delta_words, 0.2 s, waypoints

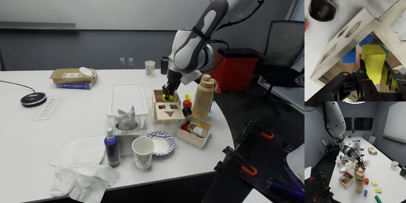R 106 461 740, -12 99 8, -65 -2 -76, 30. Camera 605, 2 56 83, 100 -4 0

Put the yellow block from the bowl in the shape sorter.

R left 13 down 41 away 13 tipaway 1 cw 1 close 30
